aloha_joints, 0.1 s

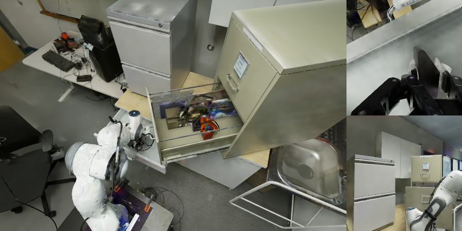R joints -14 15 31 -135 -9 139 46, 440 146 -57, -15 -1 -99, 38 92 -7, 26. Camera 102 -346 1116, 49 28 -82, 50 -87 0
[-0.247, 0.257, 0.532, -2.364, -0.149, 2.418, 0.801, 0.33]

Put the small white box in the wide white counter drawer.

[-0.227, 0.262, 0.508, -2.401, -0.166, 2.479, 0.819, 0.00]
